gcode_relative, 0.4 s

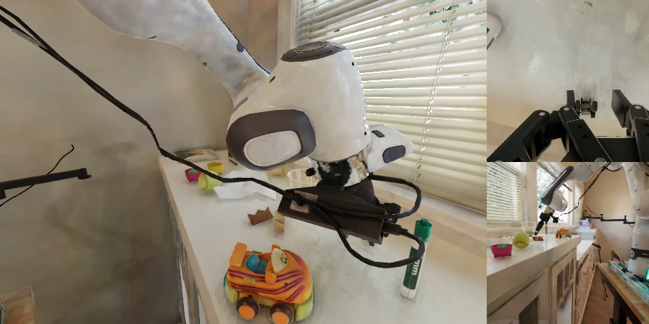R 606 -327 28, 49 -7 -87, -5 99 -11, 43. Camera 185 -462 281, 66 70 -28, 73 -69 -1

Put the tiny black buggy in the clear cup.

G91 G1 X0.6 Y0.0 Z-1.2 A0.1 B0.0 C-0.2 S43.1
